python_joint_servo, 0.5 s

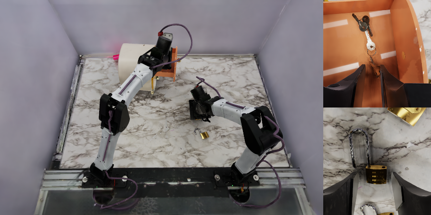R joints 28 99 57 -23 10 21, 319 -154 17, 43 4 -90, 9 -100 0, 52. L joints -31 128 127 -35 -11 -16, 530 15 205, 77 -25 -58, -23 -97 10, 23. Camera -154 49 962, 49 -1 -87, -1 -100 0
right.servo_j([0.488, 1.733, 0.987, -0.401, 0.180, 0.362])
right.gripper.move(0.052)
left.servo_j([-0.539, 2.235, 2.216, -0.614, -0.184, -0.274])
left.gripper.move(0.023)

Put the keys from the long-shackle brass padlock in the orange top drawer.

right.servo_j([0.484, 1.739, 0.965, -0.380, 0.173, 0.353])
right.gripper.move(0.012)
left.servo_j([-0.539, 2.223, 2.245, -0.637, -0.174, -0.273])
